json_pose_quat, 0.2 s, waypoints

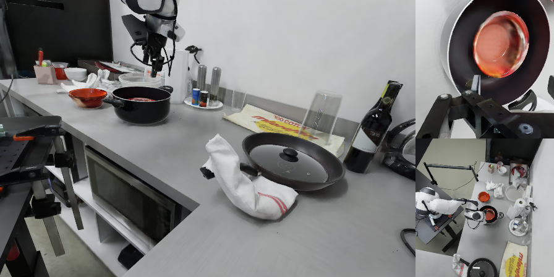R 488 327 222, -10 46 -88, -19 86 47, 80. Camera 332 -534 360, 42 80 -43, 90 -41 12
{"arm": {"position": [0.488, 0.327, 0.222], "rotation": [0.026, 0.107, -0.964, -0.241], "gripper": 0.080}}

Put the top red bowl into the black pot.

{"done": true}
